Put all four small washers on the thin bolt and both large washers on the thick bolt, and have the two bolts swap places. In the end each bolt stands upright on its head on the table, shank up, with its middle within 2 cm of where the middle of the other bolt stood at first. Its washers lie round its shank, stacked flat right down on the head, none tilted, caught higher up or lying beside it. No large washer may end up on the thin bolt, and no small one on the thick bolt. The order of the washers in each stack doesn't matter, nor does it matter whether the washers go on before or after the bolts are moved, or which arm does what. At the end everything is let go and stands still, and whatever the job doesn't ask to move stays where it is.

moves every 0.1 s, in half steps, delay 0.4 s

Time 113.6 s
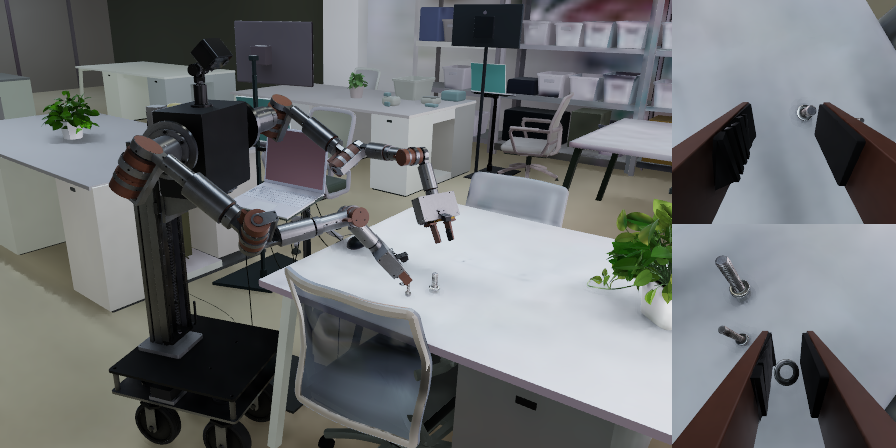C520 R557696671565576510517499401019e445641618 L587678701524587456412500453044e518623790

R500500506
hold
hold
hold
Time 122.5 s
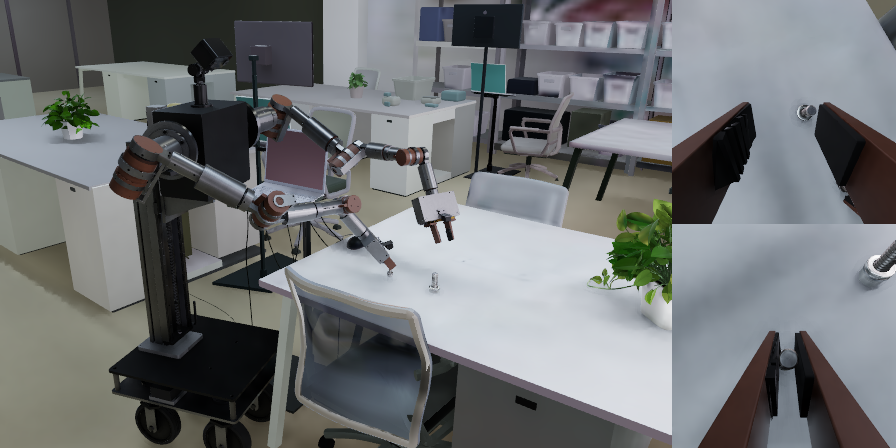C520 R547707715563577511519499402009e446640654 L587678701524587456412500453044e518623790

R498504501
R500504500
R500504500
R500504500
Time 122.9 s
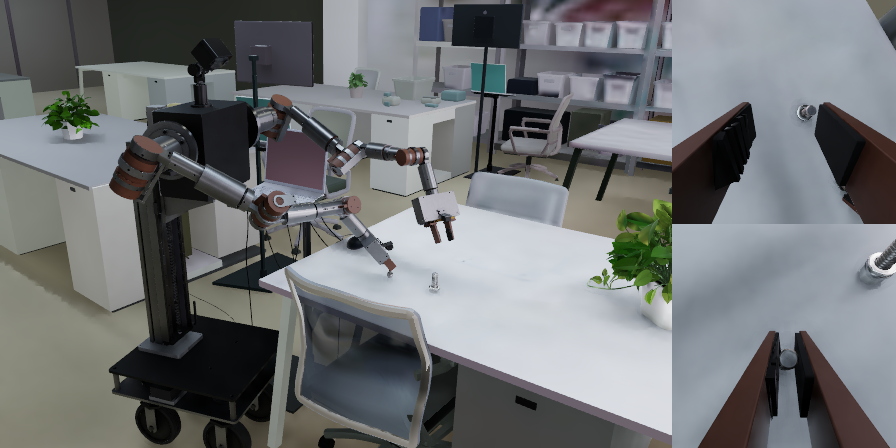C520 R547708716563577511518499402009e446640654 L587678701524587456412500453044e518623790

R501504502
R500504500
R500504500
R500504500
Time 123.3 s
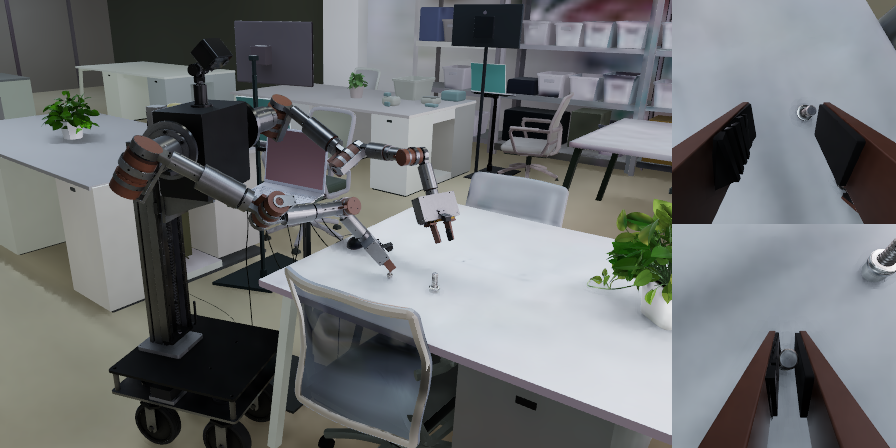C520 R547708716563577511518499402009e446640654 L587678701524587456412500453044e518623790

R500504500
R501504502
R500500500
R500500500
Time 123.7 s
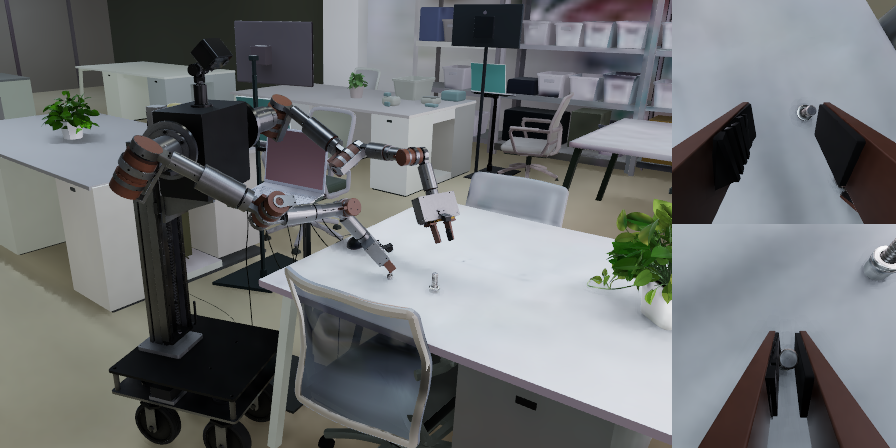C520 R547709716563577511518499402009e446640655 L587678701524587456412500453044e518623790

hold
hold
hold
R500500500500500500525
